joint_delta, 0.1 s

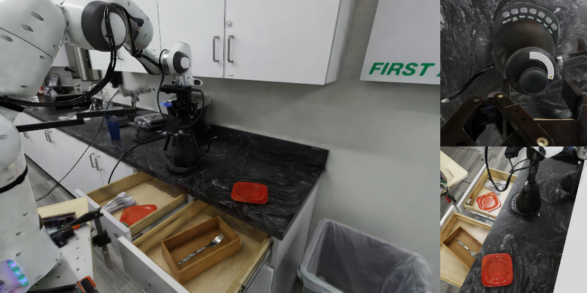R joints 21 34 17 -81 -10 114 8, 594 395 455, -1 0 -100, -50 86 0, 62. Camera 188 -568 729, 50 78 -37, 85 -53 2

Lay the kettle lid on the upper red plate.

R503517495486497531504501
